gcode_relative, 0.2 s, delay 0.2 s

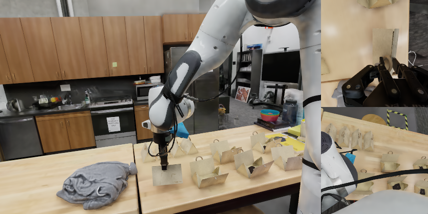R 404 284 117, 0 0 -100, -98 22 0, 26. Camera -216 438 539, 94 -24 -25, -26 -96 -7

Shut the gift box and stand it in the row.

G91 G1 X43.6 Y-38.9 Z4.3 A-0.1 B0.0 C-10.5 S0.4
